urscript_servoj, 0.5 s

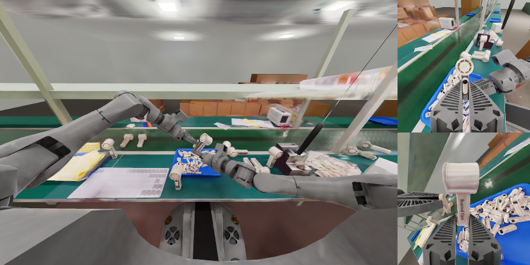R joints -44 -58 -85 -123 100 22 -20, 309 43 139, 74 60 -31, 24 -66 -71, 38. L joints 34 54 42 -111 -41 59 -46, 314 47 222, 27 -66 -71, -92 -38 0, 16. Base. Camera -238 27 601, 87 0 -50, 0 -100 0
servoj([-0.7682, -1.0176, -1.4820, -2.1471, 1.7469, 0.3858, -0.3575]) # right
rq_move(174) # right
servoj([0.5949, 0.9473, 0.7255, -1.9360, -0.7134, 1.0226, -0.8014]) # left
rq_move(221) # left
set_base([0.000, 0.000, 0.0000])

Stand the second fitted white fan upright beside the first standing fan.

servoj([-0.7687, -1.0170, -1.4804, -2.1471, 1.7469, 0.3893, -0.3573]) # right
rq_move(255) # right
servoj([0.5842, 0.9461, 0.7463, -1.9269, -0.7095, 1.0138, -0.8053]) # left
rq_move(255) # left
set_base([0.000, 0.000, -0.0001])
